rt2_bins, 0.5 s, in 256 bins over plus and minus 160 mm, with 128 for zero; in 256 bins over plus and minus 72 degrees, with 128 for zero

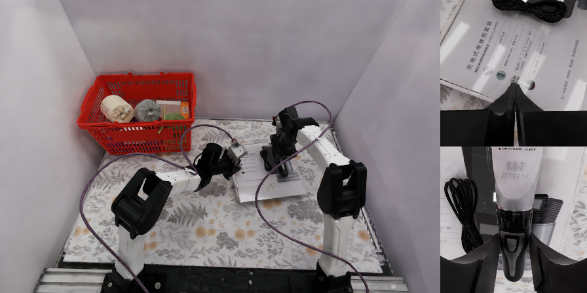R 455 -217 91, 31 5 -95, 16 -99 0, 35. L 414 -45 81, 46 -79 -39, -87 -50 -2, 0. Camera -86 41 858, 62 -1 -79, 2 -100 2

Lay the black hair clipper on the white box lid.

0 129 128 128 128 128 128 255 128 128 128 128 128 128 255
